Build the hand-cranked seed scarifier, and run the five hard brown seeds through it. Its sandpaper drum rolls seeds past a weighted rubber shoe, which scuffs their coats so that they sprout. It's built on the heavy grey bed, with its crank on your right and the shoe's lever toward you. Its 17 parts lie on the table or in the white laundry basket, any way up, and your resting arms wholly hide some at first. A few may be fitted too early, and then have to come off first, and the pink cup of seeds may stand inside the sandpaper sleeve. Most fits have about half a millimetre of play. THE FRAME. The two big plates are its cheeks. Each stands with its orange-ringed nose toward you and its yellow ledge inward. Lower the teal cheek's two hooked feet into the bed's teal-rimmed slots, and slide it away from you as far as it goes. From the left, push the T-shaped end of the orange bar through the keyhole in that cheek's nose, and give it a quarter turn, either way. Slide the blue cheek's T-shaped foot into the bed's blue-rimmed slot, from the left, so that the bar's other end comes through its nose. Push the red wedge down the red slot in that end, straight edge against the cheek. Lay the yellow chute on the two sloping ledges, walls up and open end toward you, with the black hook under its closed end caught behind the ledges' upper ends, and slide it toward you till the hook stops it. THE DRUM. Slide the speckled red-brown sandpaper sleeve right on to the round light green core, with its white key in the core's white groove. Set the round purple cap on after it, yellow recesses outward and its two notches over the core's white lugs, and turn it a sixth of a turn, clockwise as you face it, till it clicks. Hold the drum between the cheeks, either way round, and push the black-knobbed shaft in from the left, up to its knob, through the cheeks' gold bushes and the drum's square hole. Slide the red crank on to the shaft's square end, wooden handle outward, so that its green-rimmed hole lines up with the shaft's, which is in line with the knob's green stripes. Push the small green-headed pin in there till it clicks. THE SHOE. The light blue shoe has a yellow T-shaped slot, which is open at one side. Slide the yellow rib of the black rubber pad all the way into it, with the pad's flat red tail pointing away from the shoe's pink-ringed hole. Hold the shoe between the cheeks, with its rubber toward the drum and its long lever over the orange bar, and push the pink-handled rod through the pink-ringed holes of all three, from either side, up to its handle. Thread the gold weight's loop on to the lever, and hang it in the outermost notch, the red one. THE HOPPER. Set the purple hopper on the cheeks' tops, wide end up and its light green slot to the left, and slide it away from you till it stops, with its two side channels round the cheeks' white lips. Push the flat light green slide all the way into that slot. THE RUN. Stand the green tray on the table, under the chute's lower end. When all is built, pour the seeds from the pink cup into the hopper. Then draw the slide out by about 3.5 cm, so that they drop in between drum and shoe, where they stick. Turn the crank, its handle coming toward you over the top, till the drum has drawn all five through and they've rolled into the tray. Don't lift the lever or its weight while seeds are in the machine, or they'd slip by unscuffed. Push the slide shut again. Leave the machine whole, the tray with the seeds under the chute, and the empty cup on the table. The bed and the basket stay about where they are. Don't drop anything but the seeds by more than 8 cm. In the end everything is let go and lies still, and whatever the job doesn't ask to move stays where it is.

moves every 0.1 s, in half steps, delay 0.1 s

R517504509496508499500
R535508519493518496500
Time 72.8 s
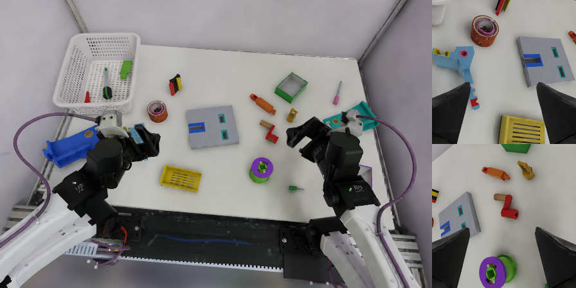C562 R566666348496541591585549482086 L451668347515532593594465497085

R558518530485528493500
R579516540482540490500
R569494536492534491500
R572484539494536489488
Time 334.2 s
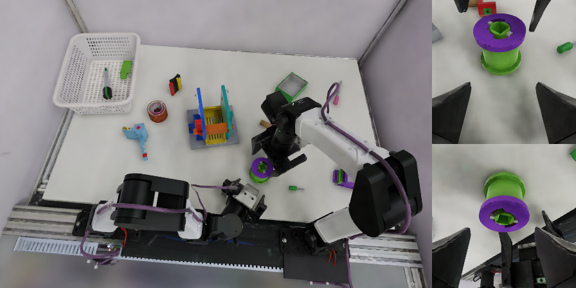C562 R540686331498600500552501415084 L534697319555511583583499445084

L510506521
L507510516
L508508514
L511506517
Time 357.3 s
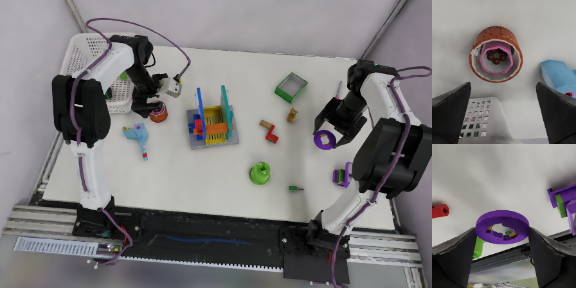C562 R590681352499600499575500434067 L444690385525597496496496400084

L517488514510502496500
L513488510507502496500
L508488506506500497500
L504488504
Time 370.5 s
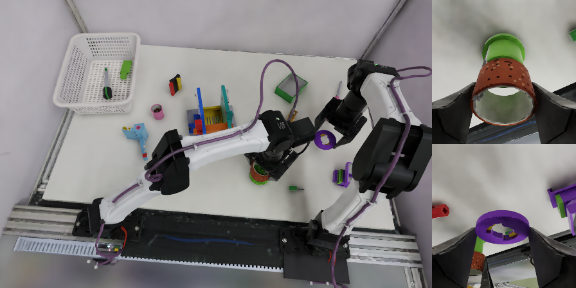C562 R590681352499600499575500434067 L540689328514598517574501433068

L507472510507500490490
L506474509507500493490
L506482506506500494490
L501496504
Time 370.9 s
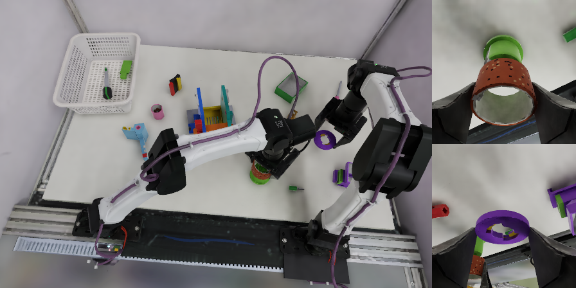C562 R590681352499600499575500434067 L541685329518596520575500433068

L499504501
L497506500
L497506497
L497506497
L496506499
L496506499
L496506499
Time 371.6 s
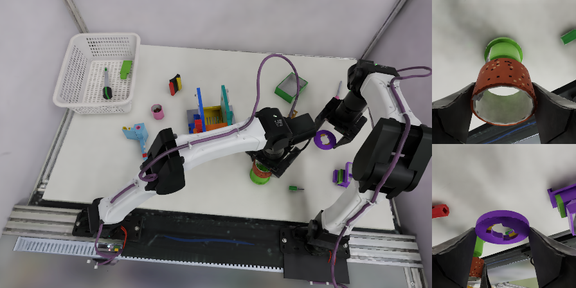C562 R590681352499600499575500434067 L541685330518596521575500433068

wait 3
L500504500
L500510500499500501490
L500512503
L501514504497500500490
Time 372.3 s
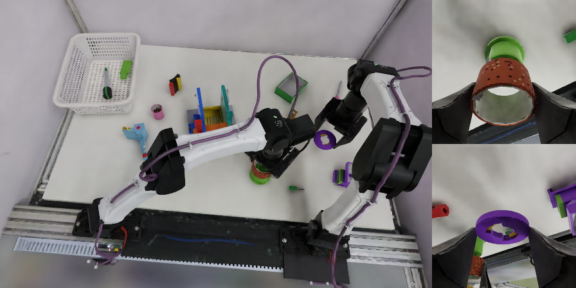C562 R590681352499600499575500434067 L540686329517596521575501433068

L504518504
L503520506496498501490
L506518506
L503518506
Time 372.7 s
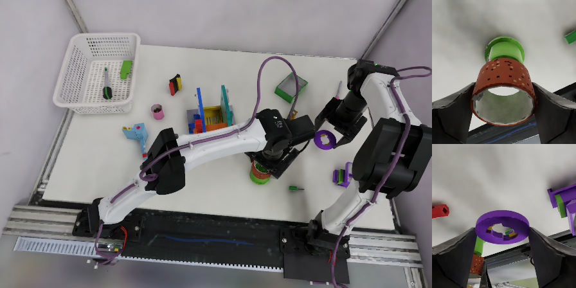C562 R590681352499600499575500434067 L540687329517596520575501434068

L503516506
L503516506
L503516506
L503516506
L504516504
L504512504
L504504501
L503496500
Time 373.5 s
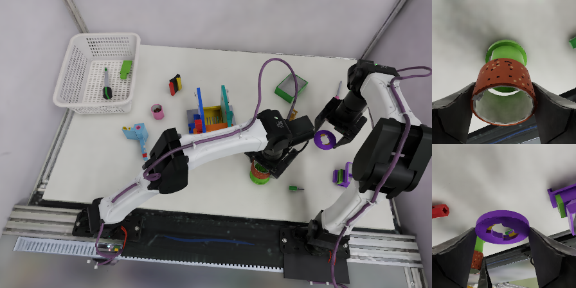C562 R590681352499600499575500434067 L541689330516597519575501434068

hold
hold
hold
L496502499
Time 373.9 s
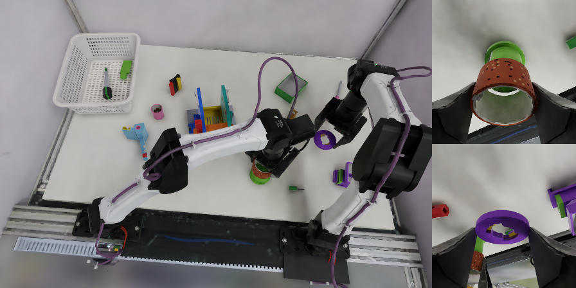C562 R590681352499600499575500434067 L541689330517597519575500434068

hold
L500504497
L501508496
L501514496
L501518496
L501524496
L501530496
L501528496
L503520497
L503512497
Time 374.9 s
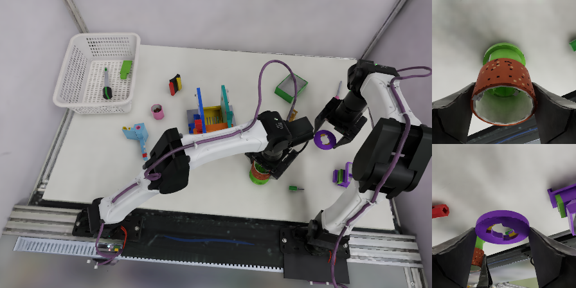C562 R590681352499600499575500434067 L541691330516597519575500434068

L501512496
L501512496
L501512496
L501508496
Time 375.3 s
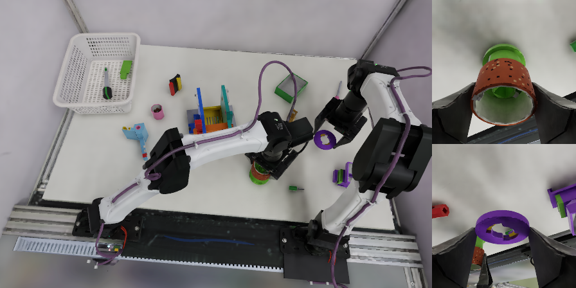C562 R590681352499600499575500434067 L541693330516597519575501434068

L501502496
L503496497
L503494497
L501492499
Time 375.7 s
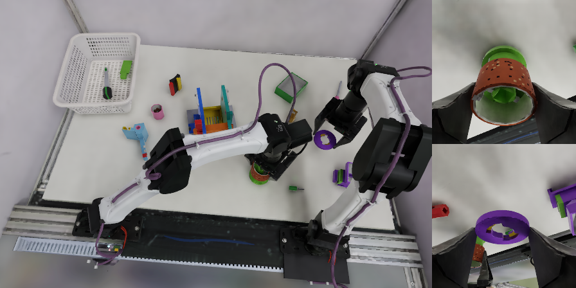C562 R590681352499600499575500434067 L541694330516597519575501434068

L501492499
L501492499
L500492500
L500492500
L500492500
L500506500
L501516501
L500518503
L501516501
L504514501
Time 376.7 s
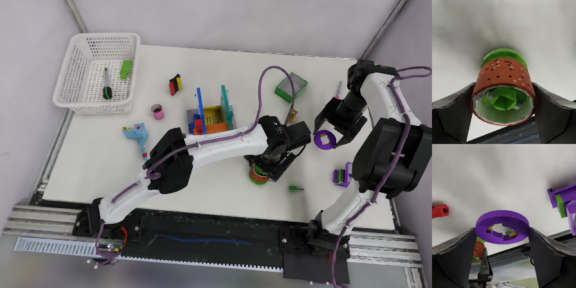C562 R590681352499600499575500434067 L541697330515597518575501434068

L504514501500502497490
L504510501
L504512501
L503510500
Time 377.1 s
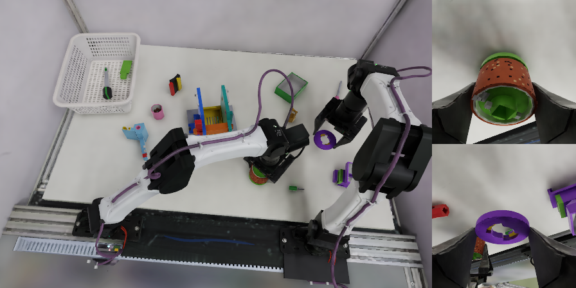C562 R590681352499600499575500434067 L541700330515597519575501434068

L504510501
L503506503
L503504503
L501504501
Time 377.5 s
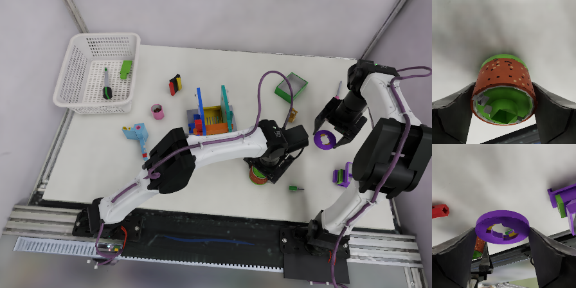C562 R590681352499600499575500434067 L541700330516597519575501434068

L503504500
L501504499
L500504500
L500504500
L500504500
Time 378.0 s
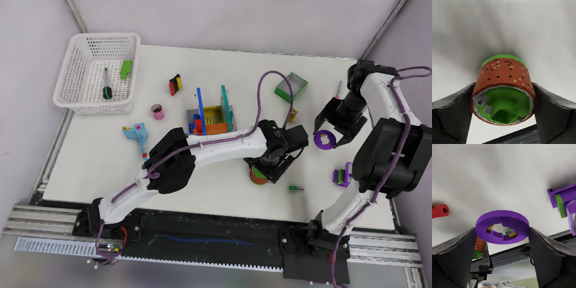C562 R590681352499600499575500434067 L541700330516597519575500434068

L500504500
L500504500
L500504500
hold
L500504500
L500504500500502500518
L500504500500502500518
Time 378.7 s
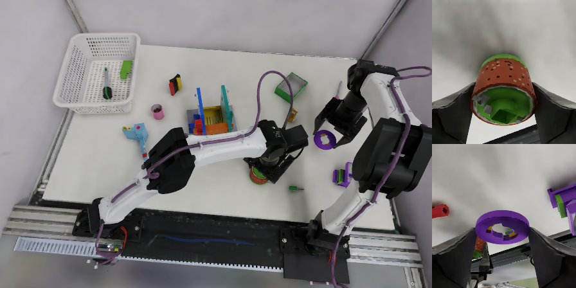C562 R590681352499600499575500434067 L541700330516597519575500434068

L500504500500502500517
hold
hold
L497498500
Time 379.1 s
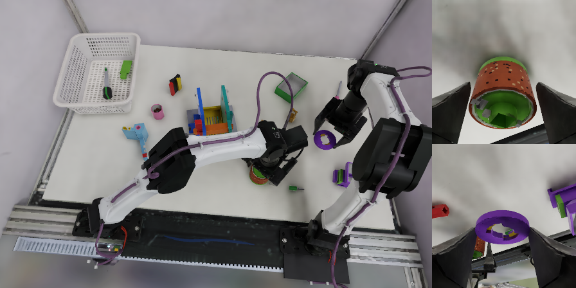C562 R590681352499600499575500434067 L541701330517597519575500433084

L497498500
L494484494
L493472490499498501500
L487452487
L487432487
L490412487
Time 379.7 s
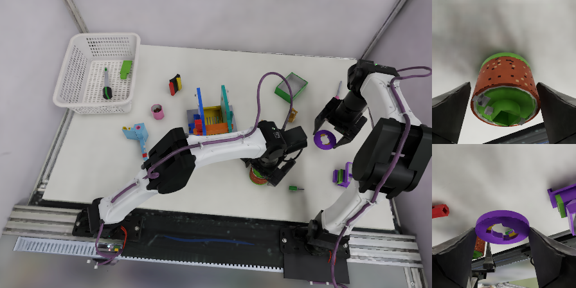C562 R590681352499600499575500434067 L539701329514597518574502433084

L496398487503496494500
L494404489503496494500
L490420490501494496500
L489446491
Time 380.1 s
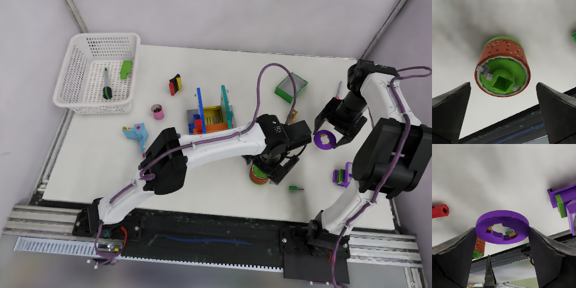C562 R590681352499600499575500434067 L539690327516597518574500432084

L490464496499494499500
L497472497500494497500
L500474500501494496500
L503472500501494496500
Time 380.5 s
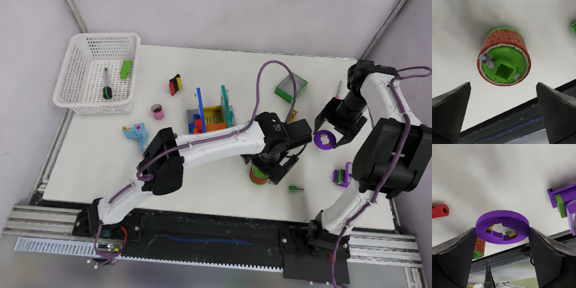C562 R590681352499600499575500434067 L538688327515597518574501432084

L501472501501494496500
L504474501501496496500
L501482501
L500492500
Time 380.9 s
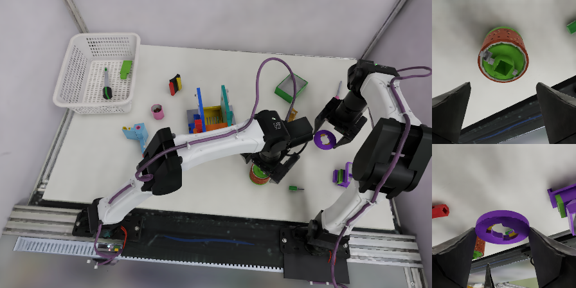C562 R590681352499600499575500434067 L538685327516597518575500434084

hold
hold
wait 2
L500492494510500496500
L502482484517500492500
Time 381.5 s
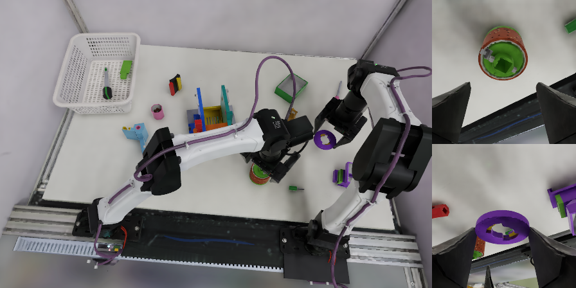C562 R590681352499600499575500434067 L538685327516597519575500434084

L497468472530498485500
L502456467538498476500
L503458472546496469500
L506462480548492464500
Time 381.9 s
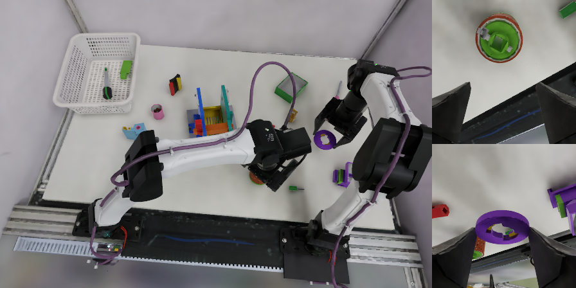C562 R590681352499600499575500434067 L535678318523592531574504433084

R477500494500490500490 L511478492548490461500
R456498487500480500490 L516490496547488459500
R431498475499468501490 L525506506547488459500
R414496464499460501490 L532514510544490459500
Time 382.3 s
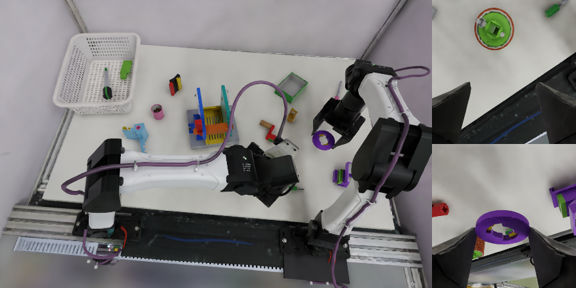C562 R586682351499600497579499439067 L533674313537579549575506434084

R428490470503464500490 L534514514536490465500
R431488467504466501490 L538522516536492465500
R428490467504464501490 L541524516536492465500
R435494465501468501490 L534526514531494469500
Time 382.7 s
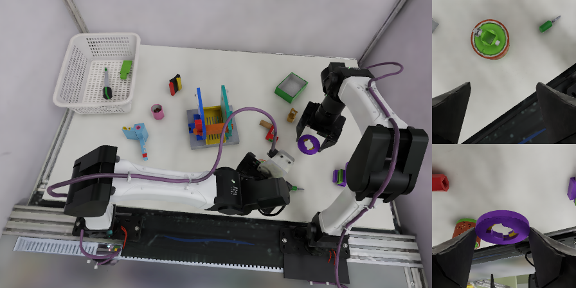C562 R575682347500600497589499454067 L535678313546565561577505436084

R425494464501464501490 L531528514533494471500
R424492463501462501490 L531530512533494471500
R434494464501466501490 L524532513530494476500
R430492463501464504490 L515540513531494478500
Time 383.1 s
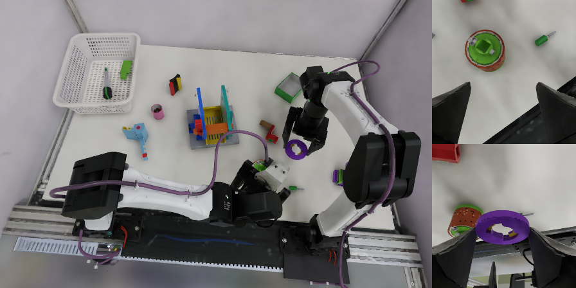C562 R563682343500600497596499472067 L538681312553550568578502438084

R428494461501464504490 L508548511530492479500
R437494464500470503490 L500554511527492485500
R428494461500466503490 L489554511528490483500
R424494460500464503490 L482550510530490479500
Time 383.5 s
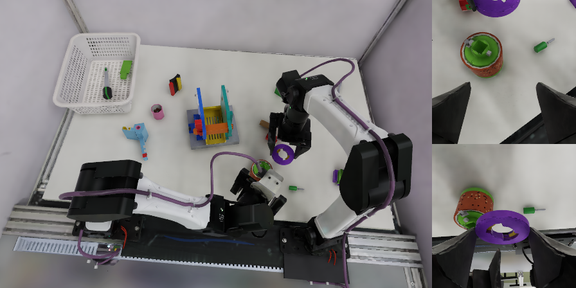C562 R552681339501600497599499489067 L539686313556538574579502439084

R445494467500474503490 L482540510524490485500
R451498467500476503490 L473536510523488483500
R456500470499478504490 L466526511521486482500
R463514474500484503490 L462534524520486483500
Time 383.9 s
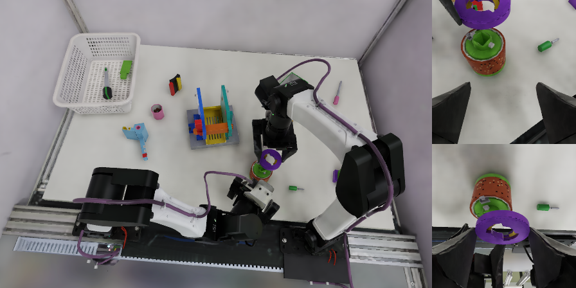C562 R544681335501600497600499502067 L536690312557525579581500442084

R469528477500486503490 L464544538518486487500
R485532484499492501490 L487538544514490492500
R492530491 L497530545510492496500
R494522497 L502526545507494499500
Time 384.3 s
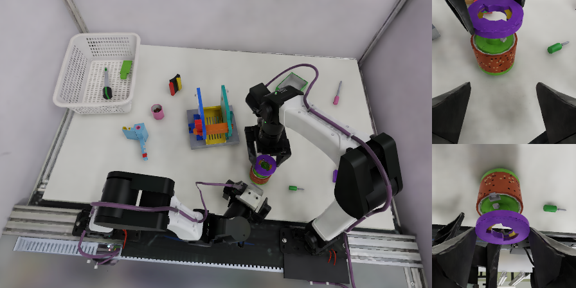C562 R541685332501600497600499509067 L534694316555517582583499445084

R494522497 L505524537504496501500
R496518496 L507524524
R496514493 L511522517
R496512493 L513524518
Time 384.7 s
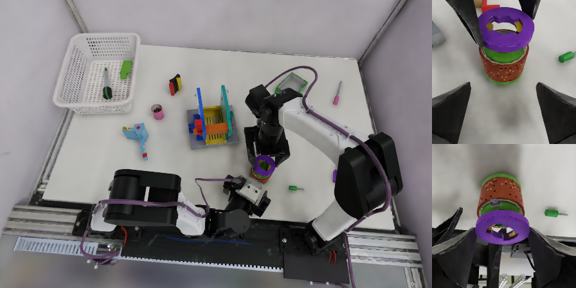C562 R541686333500600498600500509067 L535695320553516583585498447084

R496510490 L513528521
R499510490 L511530523
R497510489 L510528521
R499508490 L508524514
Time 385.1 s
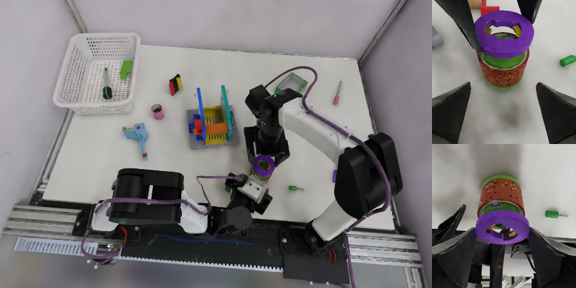C562 R541687332501600498600500509067 L536696322552516584585498447084

R499506493 L506522511
L503522509
L503524509
L503524509
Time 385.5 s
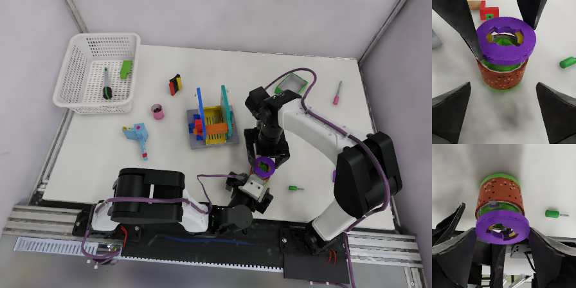C562 R541687332501600497600499509067 L536696322553516583585498447084

L503524509
L501520507
L501508504
hold
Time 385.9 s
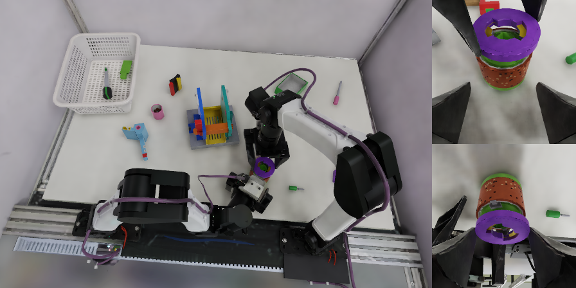C562 R541687332501600497600500509067 L536699323553517583584501446084

L503496500
hold
hold
hold
